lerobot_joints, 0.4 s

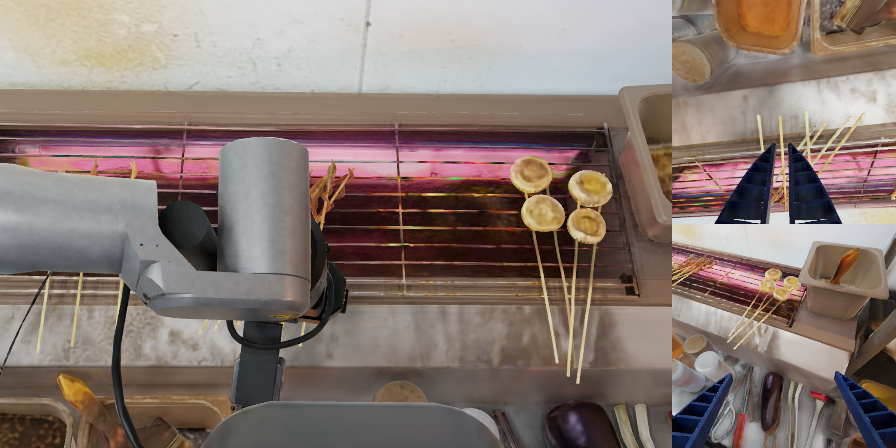R joints 62 -49 -69 -129 56 -57 43, 243 -411 290, 74 33 -59, 40 -92 -1, 102. L joints -112 46 -87 -108 -86 -73 9, 365 18 209, 21 -2 -98, 11 99 0, 12. Camera 16 -4 1043, 47 -4 -88, -1 -100 4
{"right_j1.pos": 61.7, "right_j2.pos": -48.7, "right_j3.pos": -68.7, "right_j4.pos": -129.2, "right_j5.pos": 55.6, "right_j6.pos": -57.5, "right_j7.pos": 42.7, "right_grip.pos": 100, "left_j1.pos": -112.2, "left_j2.pos": 46.0, "left_j3.pos": -87.3, "left_j4.pos": -107.7, "left_j5.pos": -86.4, "left_j6.pos": -72.8, "left_j7.pos": 9.0, "left_grip.pos": 12}

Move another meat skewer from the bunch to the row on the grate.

{"right_j1.pos": 61.7, "right_j2.pos": -48.7, "right_j3.pos": -68.7, "right_j4.pos": -129.2, "right_j5.pos": 55.6, "right_j6.pos": -57.5, "right_j7.pos": 42.7, "right_grip.pos": 100, "left_j1.pos": -110.8, "left_j2.pos": 45.0, "left_j3.pos": -88.6, "left_j4.pos": -108.1, "left_j5.pos": -88.8, "left_j6.pos": -71.3, "left_j7.pos": 7.6, "left_grip.pos": 12}
